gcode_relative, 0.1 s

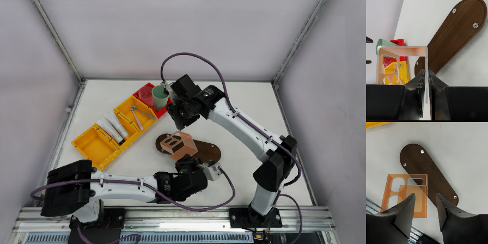R 311 -13 213, 39 33 -86, 63 -78 -1, 40. L 200 -42 136, 84 -37 -40, -53 -40 -75, 4. Camera -115 3 862, 55 -3 -83, -1 -100 3

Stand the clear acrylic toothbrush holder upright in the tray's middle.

T1 G91 G1 X-0.2 Y0.5 Z0.0 A0.0 B0.0 C0.0 S40.2
T2 G91 G1 X-0.1 Y0.0 Z-0.3 A0.0 B0.0 C0.0 S0.1
